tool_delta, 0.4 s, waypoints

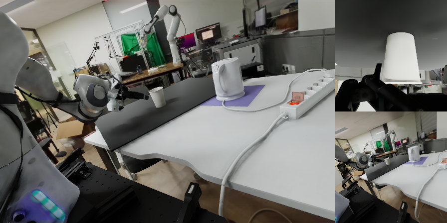R -202 210 882, 61 57 55, -67 0 74, 88. Camera 307, -10 34 93, 96 29 0

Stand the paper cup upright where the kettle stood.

R494493573500503501501
